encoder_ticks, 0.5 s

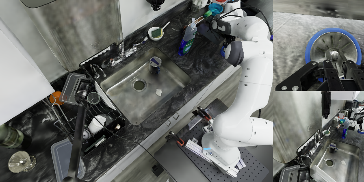R joints -48 56 -4 -66 -17 106 -50, 373 -598 184, -42 -4 -91, -9 100 0, 15. Camera 139 476 1204, 35 -29 -89, -64 -77 0
1497,2682,1997,1296,1855,3256,1482,15

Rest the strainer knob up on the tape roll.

1496,2682,1998,1298,1856,3253,1486,32
